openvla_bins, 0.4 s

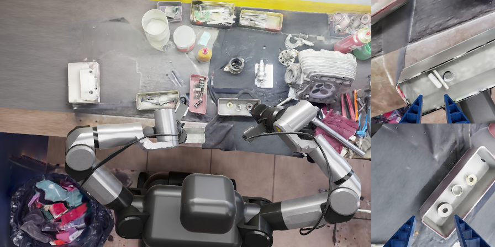R 264 -24 1295, -22 -3 98, -62 -76 -17, 45. L -52 41 1329, 3 4 100, 91 41 -4, 24. Camera 1403, 0 -5 -100

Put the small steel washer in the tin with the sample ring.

166 152 116 109 98 219 115 146 129 135 125 123 115 59
